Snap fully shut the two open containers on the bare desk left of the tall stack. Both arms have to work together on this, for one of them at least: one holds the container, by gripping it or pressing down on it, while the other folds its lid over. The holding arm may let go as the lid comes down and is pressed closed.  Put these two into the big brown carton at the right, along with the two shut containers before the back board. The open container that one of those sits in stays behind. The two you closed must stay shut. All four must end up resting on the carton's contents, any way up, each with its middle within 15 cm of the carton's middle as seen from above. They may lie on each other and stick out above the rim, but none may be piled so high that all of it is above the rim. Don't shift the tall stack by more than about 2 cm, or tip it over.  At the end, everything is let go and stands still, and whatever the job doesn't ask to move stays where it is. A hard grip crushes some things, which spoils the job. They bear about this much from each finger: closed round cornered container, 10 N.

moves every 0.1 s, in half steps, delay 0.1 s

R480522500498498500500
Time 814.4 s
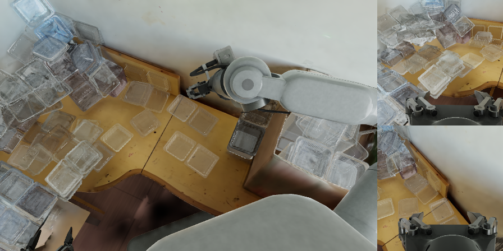C565 R510681371472582550587500549090e616615308 L404718271493556583600499509090e454677134

R461546500497496497500
R452562495495494495500
R450562495495492495500
R452562495495492497500e447484535
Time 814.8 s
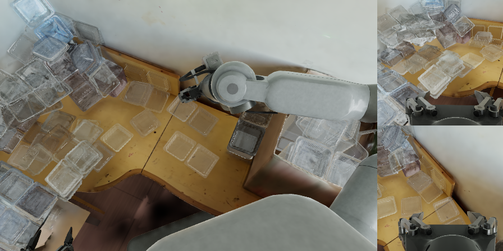C565 R501690371471583548585500552090e609614313 L404718271493556583600499509090e454677134

R451562497495494497500e445484535
R455558500495494495500
R451560497495492495500
R451562497495494495500
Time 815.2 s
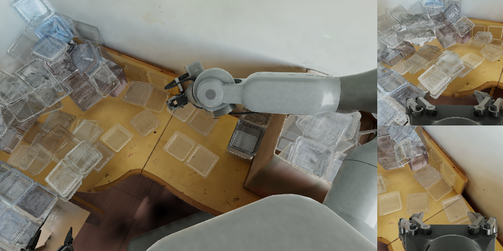C565 R490703371471585543583500556090e597614320 L404718271493556583600499509090e454677134

R452562495495494495500
R450562495497494495500
R452562495497494497500e435502527
R450562495495492497500e433500524
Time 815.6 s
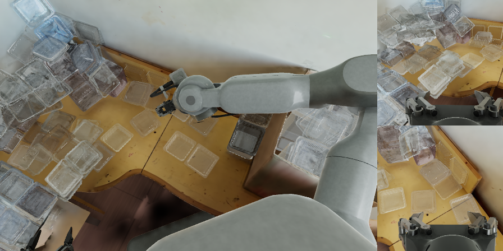C565 R481714371470587540581501559090e587616325 L404718271493556583600499509090e454677134

R455560500495492495500
R453562500495494495500
R455566500495494495500
R455566500495492495500
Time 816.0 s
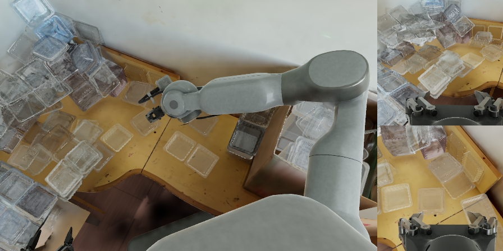C565 R472725371471589536578500563090e575618329 L404718271493556583600499509090e454677134

R457564501495492495500
R460566504497494497500e434520510
R462568506e435522508
R467562509
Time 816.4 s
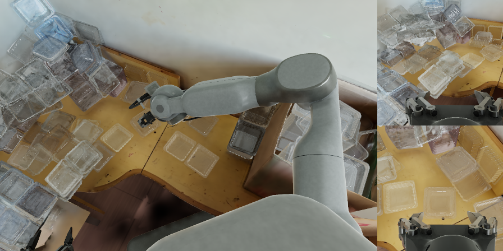C565 R464737372471590533575501566090e564623332 L404718271493556583600499509090e454677134

R477542503
R485536505
R486534509
R488534508
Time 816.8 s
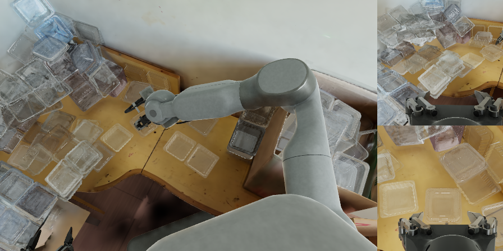C565 R460745374471590532575500566090e557627332 L404718271493556583600499509090e454677134

R491528504
R493524505e478504499
R493520505e478502499
R495514505
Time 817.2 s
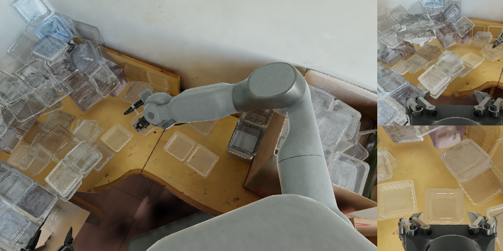C565 R458750375471590532575500566090e553630332 L404718271493556583600499509090e454677134

R493512505
R495516503
R495514503
R498510502
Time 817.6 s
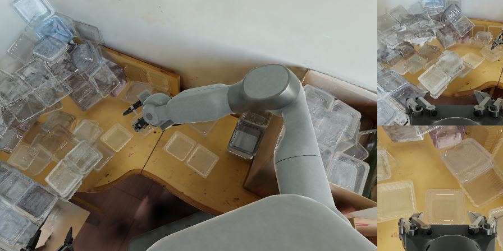C565 R457752376471590532575500566090e551631332 L404718271493556583600499509090e454677134

R498506500
hold
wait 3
R493510515498502498500
R484516527498506498500
